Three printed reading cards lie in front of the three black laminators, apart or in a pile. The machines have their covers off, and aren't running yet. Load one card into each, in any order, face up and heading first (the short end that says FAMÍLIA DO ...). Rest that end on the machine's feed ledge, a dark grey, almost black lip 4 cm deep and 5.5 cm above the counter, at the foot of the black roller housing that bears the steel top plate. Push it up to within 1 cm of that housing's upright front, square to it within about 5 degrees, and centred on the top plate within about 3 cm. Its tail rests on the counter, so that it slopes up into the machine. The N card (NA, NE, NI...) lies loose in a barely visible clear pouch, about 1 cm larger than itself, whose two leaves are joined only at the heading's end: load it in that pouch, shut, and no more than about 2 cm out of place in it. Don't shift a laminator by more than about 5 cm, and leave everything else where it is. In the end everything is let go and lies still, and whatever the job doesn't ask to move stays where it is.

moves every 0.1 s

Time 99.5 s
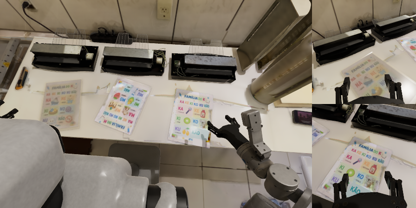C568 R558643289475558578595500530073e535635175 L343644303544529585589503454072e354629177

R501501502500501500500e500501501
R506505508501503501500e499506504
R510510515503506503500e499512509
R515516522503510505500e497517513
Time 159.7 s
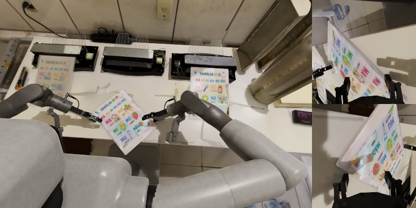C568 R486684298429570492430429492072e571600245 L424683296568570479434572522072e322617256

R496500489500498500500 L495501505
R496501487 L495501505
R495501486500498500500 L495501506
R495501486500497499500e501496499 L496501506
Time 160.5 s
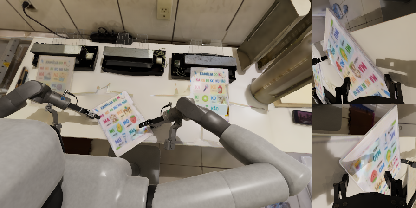C568 R482684289430571488430429488072e571598242 L421683300568570479433571521072e323616257

R494500486 L498500508e501494506
R496500491 L497501505
R495501491500498500500 L498501505
R494501489 L498501505
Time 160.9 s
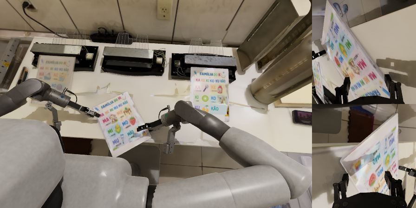C568 R480684284431571487431429486072e572598241 L420683302568570479433571521072e323615259

R492500487500497500500 L498500507
R492500486 L499500508
R495501492 L500500505
R495501492499498500500 L500500505e501494506
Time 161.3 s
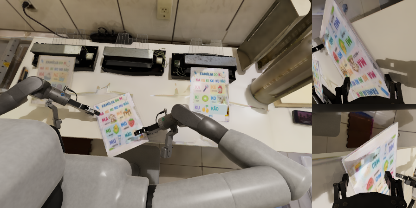C568 R478684280431571485431429485072e572599240 L419683305568570479433571521072e324616260

R493500490 L500500507e502493507
R491500487500497500500 L499500509
R491500488 L499500508
R491501489500497500500 L500501508
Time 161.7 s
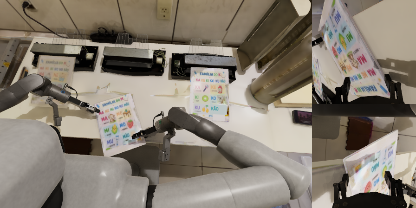C568 R475684276432571483431429482072e572599241 L419683308568570479433571522072e325614263

R490500487500497500500 L501501508
R491501488500497500500 L502500509
R492500490 L502500507e503494508
R498491495 L499491503e499488504
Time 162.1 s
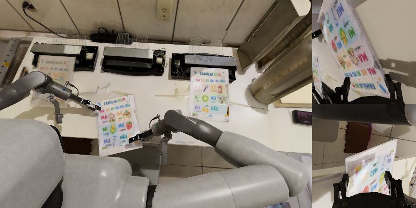C568 R472683271432571480432429480072e572599241 L420682311568570479433572521072e326614265

R502481498 L495482500
R501484501500504504500 L494485500500498499500
R498491499499508508500 L494492500499496496500
R497495493497512511500 L494495500498495494500
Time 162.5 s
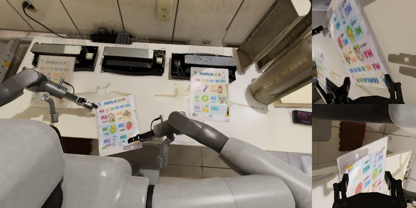C568 R471678270425565485437424486072e573598234 L418677311572567480436574519072e324611263

R497495491497513512500 L493496500498495494500
R497495490498513512500 L492496501498494494500
R497494490498513513500 L492496501498494493500
R497494489498513513500 L492496500498494493500
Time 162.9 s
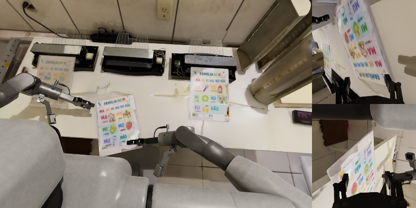C568 R469675267413549499451413498072e573597222 L416674311580559485443581512072e322610258

R497496490499513512500 L492496500498494494500e495491490
R496495490500513512500 L492496500498494494500e495491490
R497495490500512512500 L492495500499495494500
R497495489500512513500 L492495500499494493500
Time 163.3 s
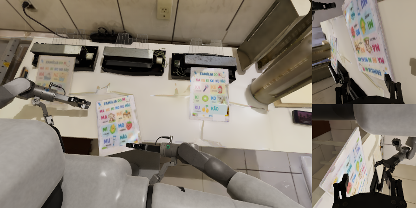C568 R468671264406531516469405504072e573595215 L413671312586550491451587507072e320607254

R498497490501513512500 L492497500498494493500
R498498490501513512500 L492497499498495494500
R498497489502512512500 L492497500499494494500
R497498488502512511500 L492497500499494494500
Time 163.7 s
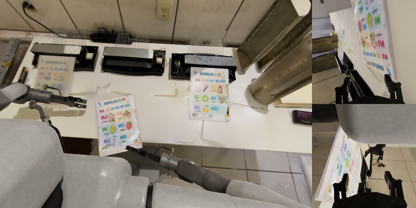C568 R467668262407512535488401503072e573596218 L411669313591541497459591502072e319606250

R497498488503512511500 L492497498499495493500
R497499489502509509500 L494498498499496495500
R497501489501506506500 L494501499499496497500
R498501494500503503500e499510502 L497500499499498498500
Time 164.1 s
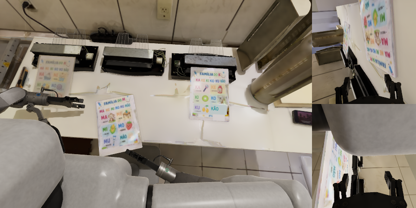C568 R465667259412499547500400499072e573602228 L409667313594534502466594500072e318605247

R499503496e500503493 L499502498
R502503499 L499502498
R501503499 L499501499
R501502501
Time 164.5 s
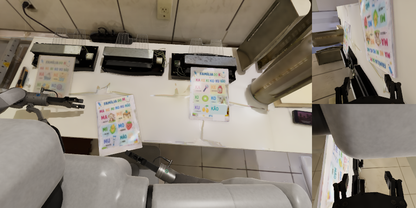C568 R465667258412500547501400500072e573603226 L409667313594534502466594500072e318605247

R501502501
hold
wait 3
R504511498e499506504
R512532492500499499500e497520512
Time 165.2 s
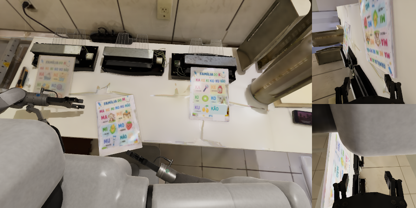C568 R467671257412500547500400500072e573605227 L409667312594534502466594499072e318605247

R517547487e494531515
R513541488e494529511
R505520493e496515504
R501505497
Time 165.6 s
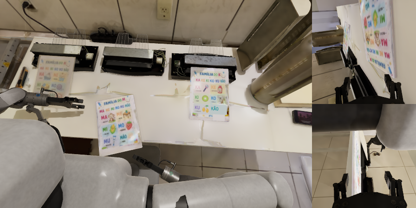C568 R471683254411501546499400500072e571614231 L408667312594534502466594499072e318605247

hold
hold
hold
R494505506e497509506
R479516520e491525519
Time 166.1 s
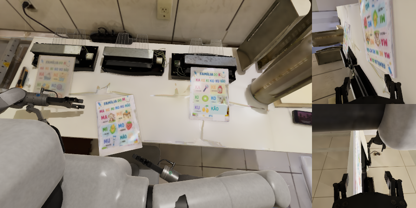C568 R469685256412501547499400501072e570616233 L408667312594534502466594499072e318605247

R466523531e484536529
R469517527e484530525
R485507512e492515512
R497502502
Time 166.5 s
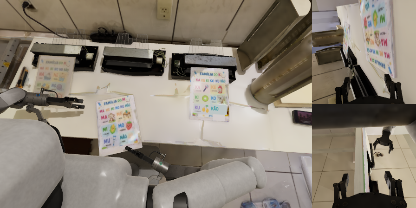C568 R460691264411501546499400500072e566625241 L408667312594534502466594499072e318605247

hold
hold
hold
R500500500500500501460
R500500500500500501460
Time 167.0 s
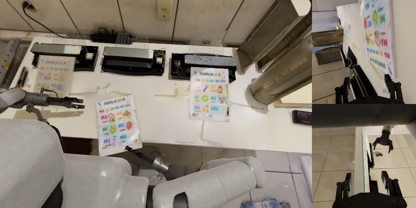C568 R460691264411500546500400500051e566625241 L408667312594534502466594499072e318605247

R500500500500500500460
R500500500500500500460
R500499500500500500471
R500499500500500500488
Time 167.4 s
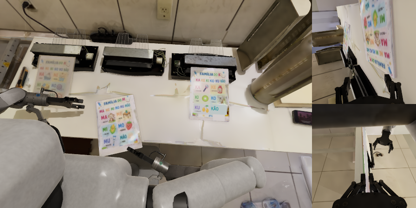C568 R460691264411500546500400500006e566625241 L408667312594534502466594499072e318605247

R500500500500500500495
R500500500500500500494
R500500500500500500494
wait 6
R500491502
R500482505
R510474514500502500494
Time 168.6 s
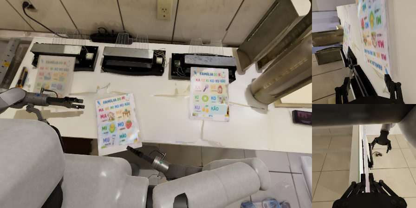C568 R461687266412501547500400501006e568621239 L408667312594534502466594499072e318605247

R521472522500504500494
R528469529501505499494
R531465533501505499494
R525470529501505500494
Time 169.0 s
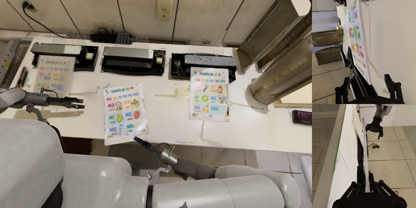C568 R471675276414502552499400501006e572607231 L408667312594534502466594499072e318605247

R519477522501504500494
R509488511
R503495505
R500498501
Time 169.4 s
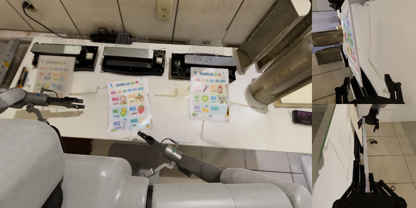C568 R475671280416502554499400501006e573603228 L408667312594534502466594499072e318605247

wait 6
R495501511501502499494e499505506
R484503538502506498494e497517522
R468501564502510499494e492531539
R458498573500512499494e486537548
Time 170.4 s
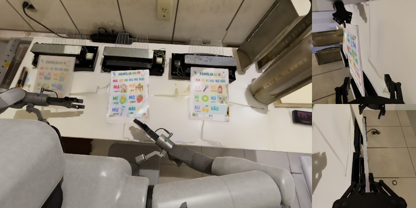C568 R468672299424504564496400501006e571610237 L408667312594534502466594499072e318605247

R458496563498511500494e482532545
R468494539498506501494e485521531
R484496514e493509514
R497499503
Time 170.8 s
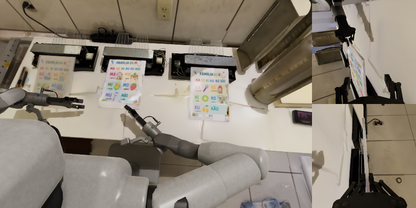C568 R457671313429505570496400504006e566618248 L408667312594534502466594499072e318605247

hold
hold
hold
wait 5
R498502503495497494540
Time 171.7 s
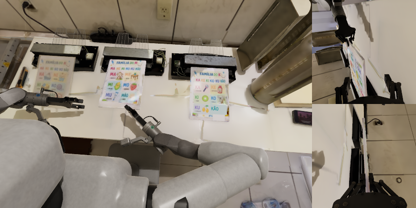C568 R457672313428508569494400506010e567617248 L408667312594534502466594499072e318605247

R498504505489495489540
R498502508489494487540
R497503509490493487538
R495503510490493487525
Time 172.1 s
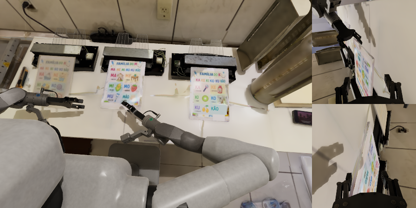C568 R457676315427534558474406522065e568611249 L408667312594534502466594499072e318605247

R495503509491494486513
R492504508492493486500
R491505507491493486500
R494507507492494487500
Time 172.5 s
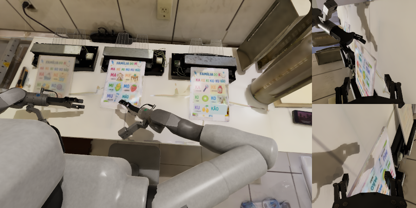C568 R454681316431558544452418533072e566607256 L408667312594534502466594499072e318605247

R496508507494495488500
R498508507496496490500
R498501500499498495500
R499498493
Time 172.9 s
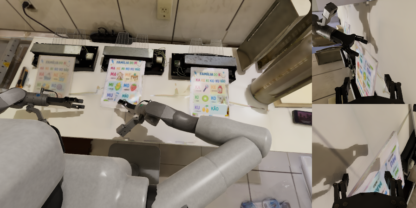C568 R453683317436567538442426534072e563606262 L408667312594534502466594499072e318605247

R499498491
R499501488
R499501486
R499501484
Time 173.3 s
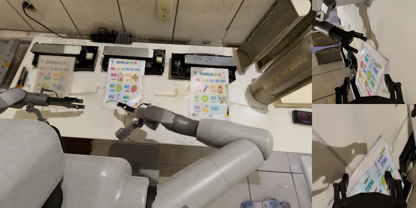C568 R453683312436567538442426534072e564606260 L408667312594534502466594499072e318605247

R499493487
R500486490
R508476494504500506500
R517471497507500512500
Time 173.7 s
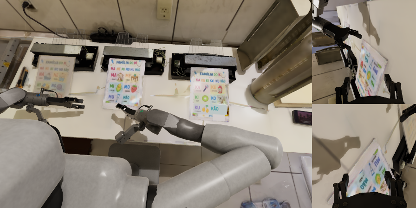C568 R454675309432561540447421531072e567604252 L408667312594534502466594499072e318605247

R526471496508501514500
R529469495509501515500
R525476495507501512500
R519483497504501509500
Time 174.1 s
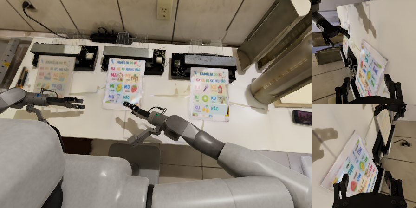C568 R463663308421541546464409521072e573600234 L408667312594534502466594499072e318605247

R510492498502500504500
R505501500
R501502499
hold
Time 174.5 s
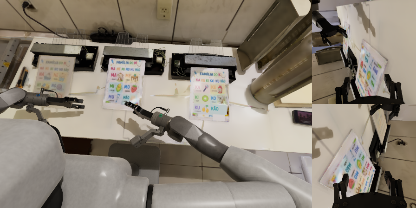C568 R465662308421539547466408519072e573599231 L408667312594534502466594499072e318605247

hold
hold
hold
hold
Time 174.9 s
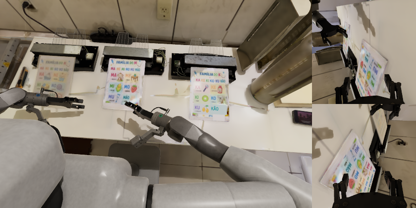C568 R465662307421539547466408519072e573599230 L408667312594534502466594499072e318605247

hold
hold
hold
hold
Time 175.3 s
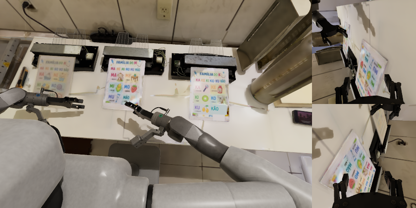C568 R465662307421539547466408520072e573599230 L408667312594534502466594499072e318605247

hold
hold
hold
hold
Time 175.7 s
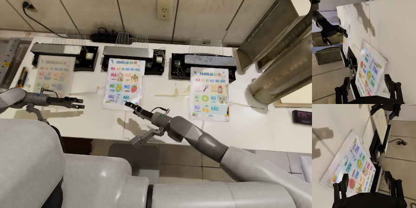C568 R465662307421539547466408520072e573599230 L408667312594534502466594499072e318605247

done
